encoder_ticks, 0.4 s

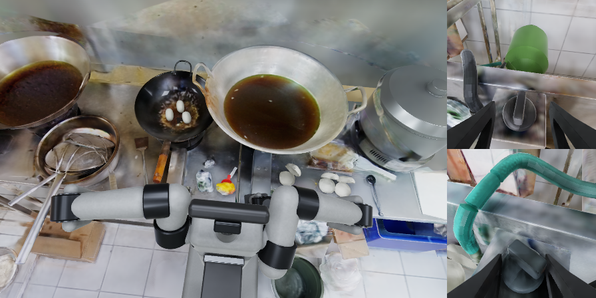R joints -35 66 -93 -136 -102 -8 -79, 243 -144 39, 42 -27 -87, -2 95 -31, 40. L joints -62 92 -115 -124 -94 -2 -18, 185 263 56, 34 -11 -94, -3 99 -13, 51. Camera -177 2 1185, 51 3 -86, 9 -100 1
1647,2802,995,497,891,1957,1151,40,1340,3098,735,637,974,2022,1838,51

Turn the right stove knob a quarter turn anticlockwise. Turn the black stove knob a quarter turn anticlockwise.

1606,2704,955,546,925,1948,1011,36,1260,3220,709,567,939,1934,1872,52
